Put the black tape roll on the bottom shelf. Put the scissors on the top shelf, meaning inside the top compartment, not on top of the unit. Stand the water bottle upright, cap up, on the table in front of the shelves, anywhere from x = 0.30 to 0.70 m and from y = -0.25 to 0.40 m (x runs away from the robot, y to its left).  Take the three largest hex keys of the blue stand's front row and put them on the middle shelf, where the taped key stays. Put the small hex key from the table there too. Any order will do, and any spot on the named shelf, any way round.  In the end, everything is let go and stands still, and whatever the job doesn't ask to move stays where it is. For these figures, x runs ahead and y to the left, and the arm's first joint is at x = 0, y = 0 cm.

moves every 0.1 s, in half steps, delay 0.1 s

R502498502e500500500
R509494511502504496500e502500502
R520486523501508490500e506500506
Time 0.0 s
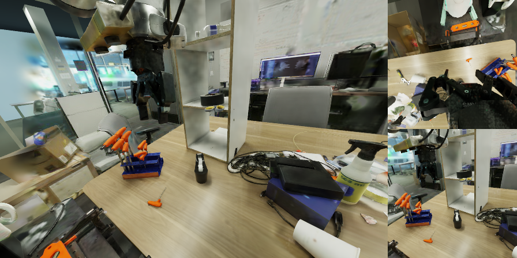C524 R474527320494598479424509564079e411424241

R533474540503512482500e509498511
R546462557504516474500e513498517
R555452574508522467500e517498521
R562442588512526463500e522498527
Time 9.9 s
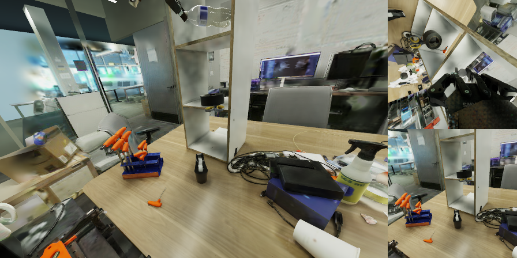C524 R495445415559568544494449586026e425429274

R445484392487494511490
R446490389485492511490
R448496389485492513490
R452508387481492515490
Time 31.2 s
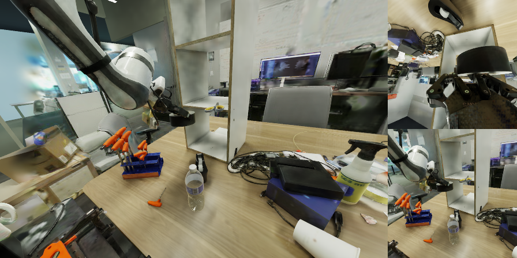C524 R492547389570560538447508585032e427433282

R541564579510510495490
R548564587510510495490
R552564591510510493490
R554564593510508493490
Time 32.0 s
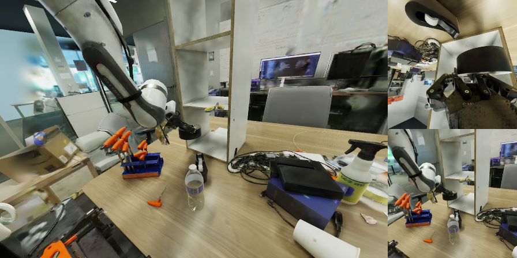C524 R499571400573560534454507588032e432449302

R560570586510510495490
R558572586510510495490
R556574586510510497490
R556576584510510497490
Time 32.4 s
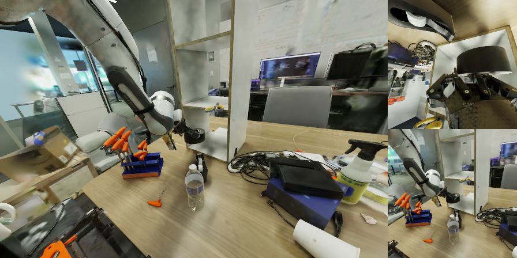C524 R504582407574559533456506590032e435460311

R556576582510510497490
R555576578510510497490
R547556567508508497490
R542550563508508497490
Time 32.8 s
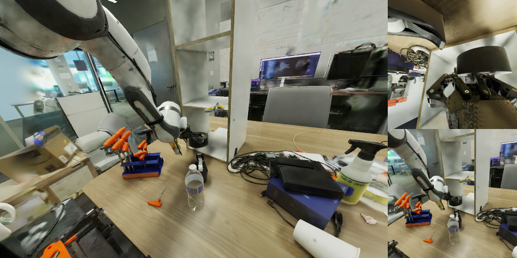C524 R509593414575558532458504591032e438472317

R540542559508506497490
R538538556506506498490
R535532550506504498490
R533528544504504498490
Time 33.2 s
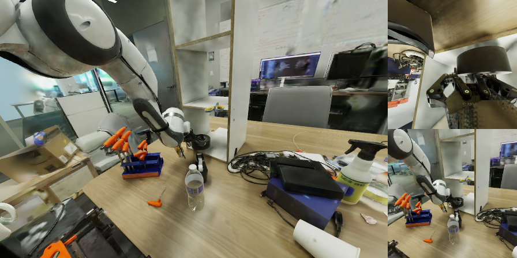C524 R512600418576557532460502592032e441481320

R531524538
R529520536
R526518532
R526516532
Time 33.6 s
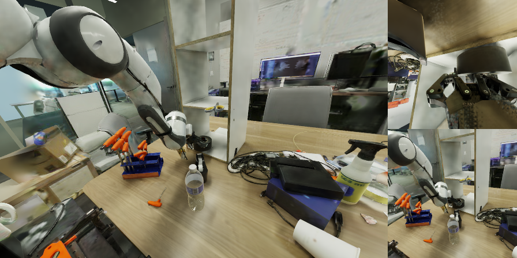C524 R514604420576557532460502592032e442486321

R524516530
R524516530
R520512527
R518506525
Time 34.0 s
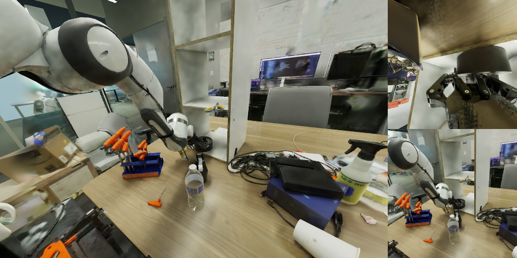C524 R516606421576556532460502592032e443489321

R513506521
R513506521
R511506519
R511506519
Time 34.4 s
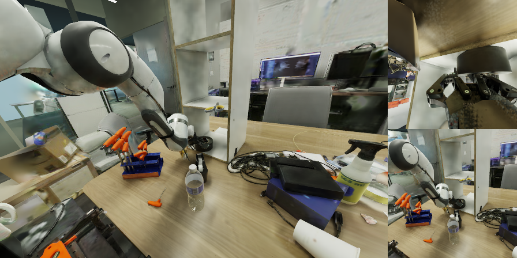C524 R516606422576556532461501592032e443491321

R511506517
R509504513
R507504510
R502502504
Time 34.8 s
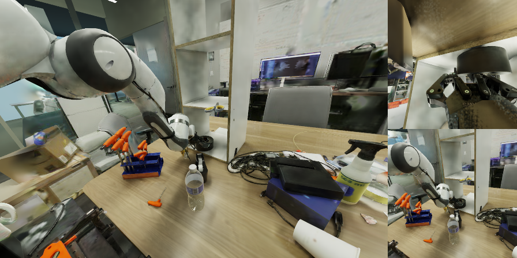C524 R517607424576556531461501592033e444493321

hold
hold
R498502496
R498502496
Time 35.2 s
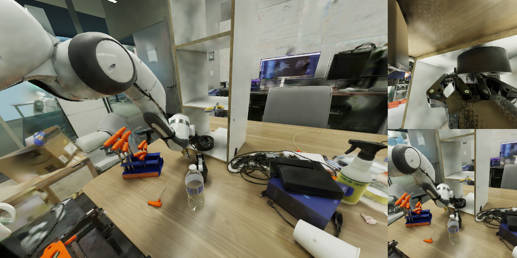C524 R518607425577556532461501592033e444494322

R498502496
R498502496
R498502496
R498502496
R498502496
R498500496500500500526
R498500496500500500526
R496500496500500500526
R496496498500500500518
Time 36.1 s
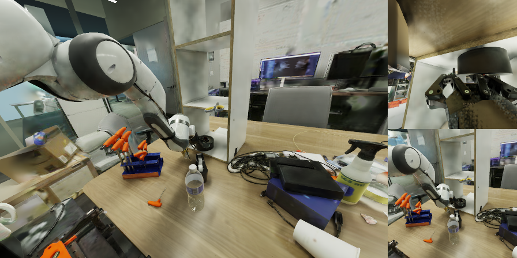C524 R518607424577556531461502592044e444494322

R484480495500500502510
R473464492
R467440484496498504500
R464416476492496507500
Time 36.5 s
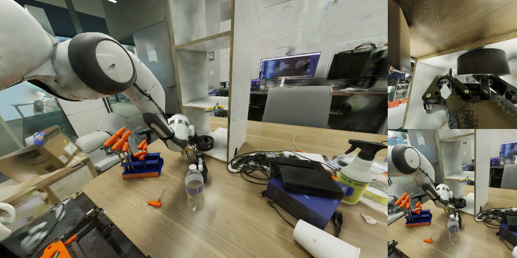C524 R516607424577556531461502592058e443492321

R464384464487492511500
R461364453483490513500
R454348443481488517500
R447342433481486519500
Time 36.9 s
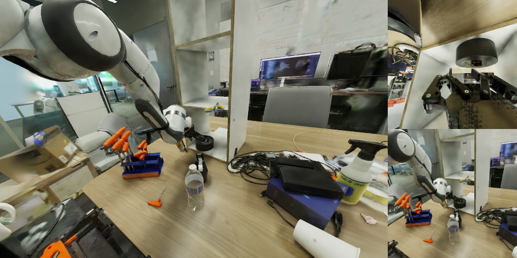C524 R512594423574560531457507590058e442480319

R443342428481484519500
R443344426483484519500
R445346426485484519500
R445348428485482519500
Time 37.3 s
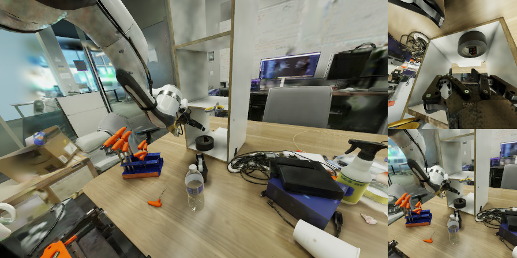C524 R505573418567567530450512586058e440460309

R455350433489482517500
R464352438491482515500
R485354449495484512500
R499358460499484512500
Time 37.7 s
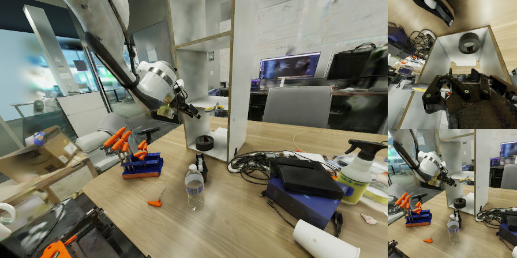C524 R500553411560574530443514581058e438445296

R528368470503484510500
R553376476507482510500
R569402481509484507500
R577422483510486505500
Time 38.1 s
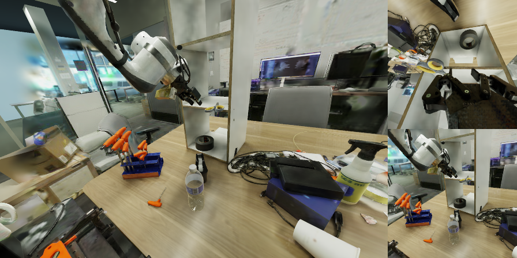C524 R503535408554577534436512576058e438438286

R575442487510488505500
R568454491510490505500
R558460498510492503500
R542464503508496501500
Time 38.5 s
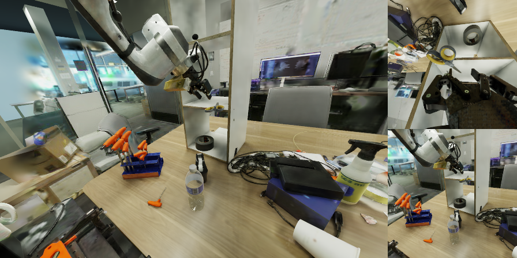C524 R514529405550578538431509572058e441437282

R537466508508496501500
R535466512510496501500
R537466514510498501500
R539468511510498499500
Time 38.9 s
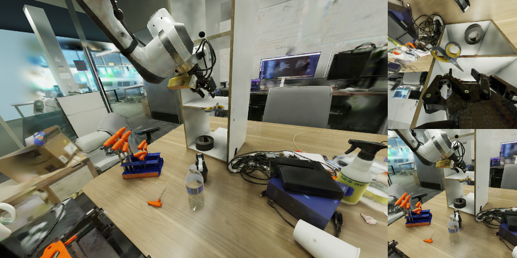C524 R517527404548579539429508570058e442437281

R539470513510498499500
R537472514510498499500
R539474515510498501500
R537474516510498501500
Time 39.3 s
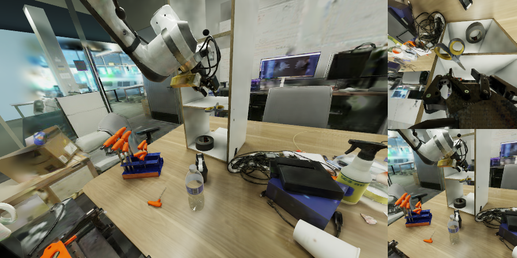C524 R520526404547578540429508570058e443437281

R531474516510498499500
R527476516510500499500
R521476515510500499500
R519476515510500499500
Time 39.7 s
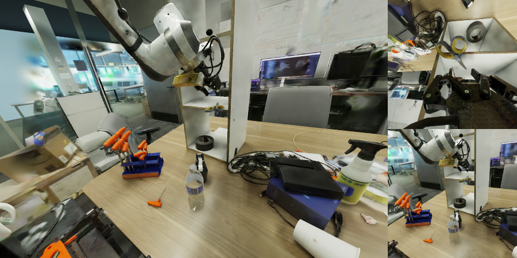C524 R522526404547578541428507569058e444437281

R521476515508500499500
R521478515508500499500
R519482511508500499500
R513488509
R506496506
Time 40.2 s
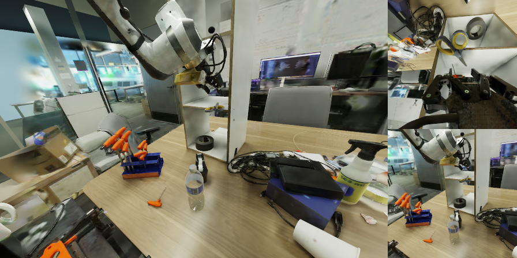C524 R524523405547577543428505569058e445437280

hold
hold
hold
hold
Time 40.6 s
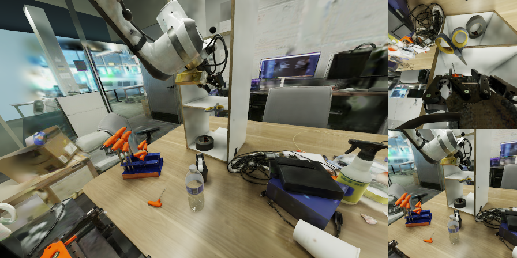C524 R525523406547576544428504569058e446438281

hold
hold
R509524507498488500482
R515544517498476500482
R517546517498478500485
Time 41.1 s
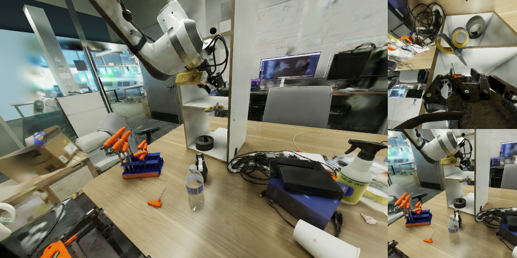C524 R525524406546577545426504567051e447438281

R517552517500482500494
R513548515500488500500
R505542516500490500500
R503532514500494500500
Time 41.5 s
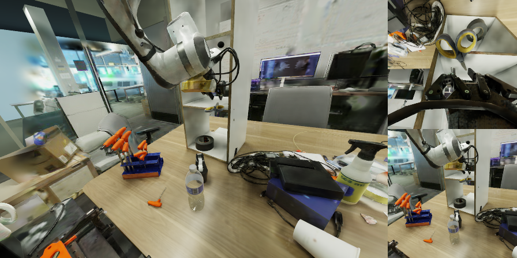C524 R527531408541577549420505560040e452442283

R501526510
R503520508
R502520506
R502520504
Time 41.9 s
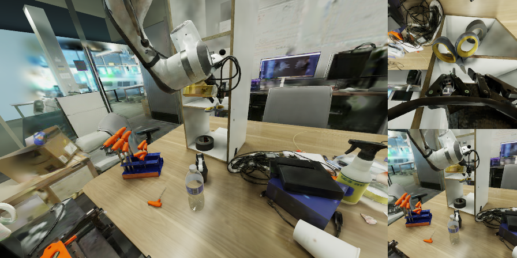C524 R527536409539577549419504559040e454444284

R502520502
R504522502
R504516502
R502510502
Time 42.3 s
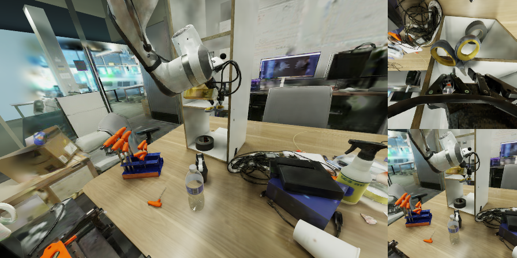C524 R527538409539578550419503558040e455445285

R500504504
hold
hold
hold
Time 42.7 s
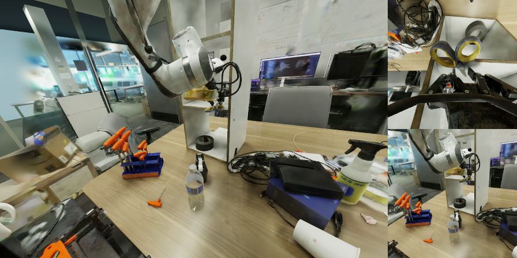C524 R528539409539577550419503558040e455446285

hold
hold
hold
hold
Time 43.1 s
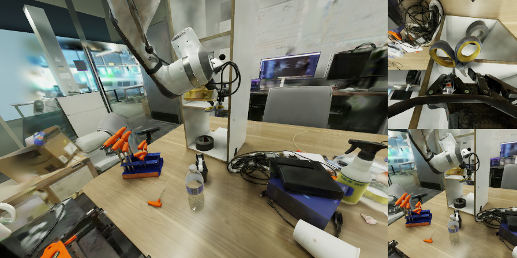C524 R527539410540577549419505558040e455446286

hold
hold
hold
R500500500500500500460
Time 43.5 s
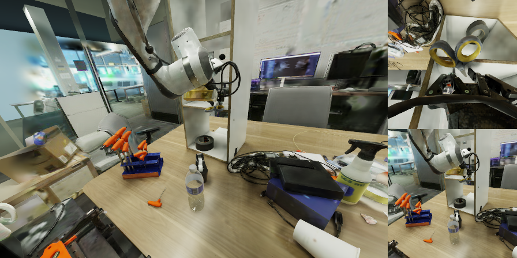C524 R528539410540577549419505559040e455446286

R500500500500500500460
R500500500500500500463
R500500500500500500472
R500502498500500500480
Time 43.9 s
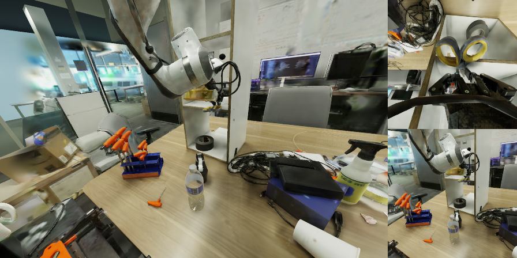C524 R528539410540577549419505559020e455446286

R500502498500500500481
R500502498500500500481
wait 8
R493478492
R489456487
R468422468500504496490
R446390450500506494490
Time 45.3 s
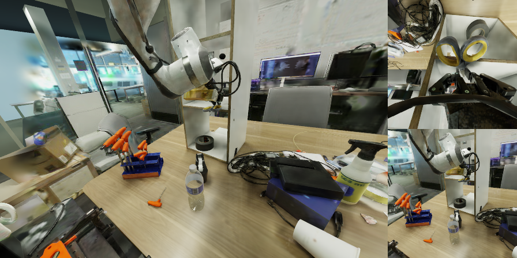C524 R528538410541576550419505559019e454445285

R425370427500510494490
R433398430498510494490
R426398419496512494490
R424396415496512494490
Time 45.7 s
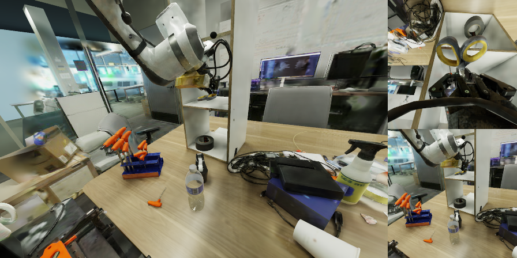C524 R521522406544573551421505561019e445437278

R422382409496512494490
R419368405496510494490
R435402422496508498490
R435402422496506498490
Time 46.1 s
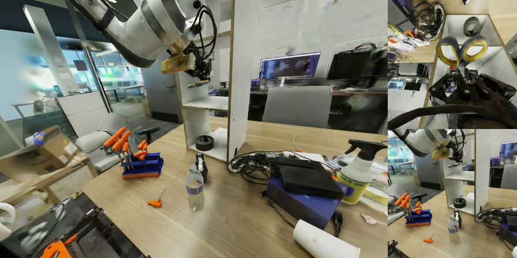C524 R513506398549571550424507565019e433429269

R437396426494504500490
R435380426494502500490
R433362428
R435354430496498502490
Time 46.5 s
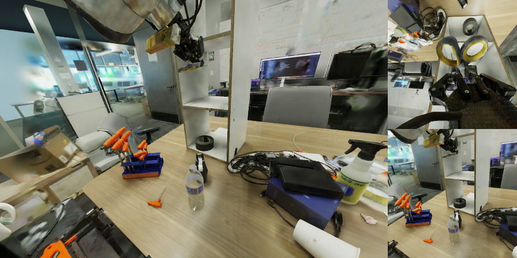C524 R507489391551571549426506567019e421425259

R448358445496496504490
R463364462496494506490
R490382501496494506490
R510400535496492506490
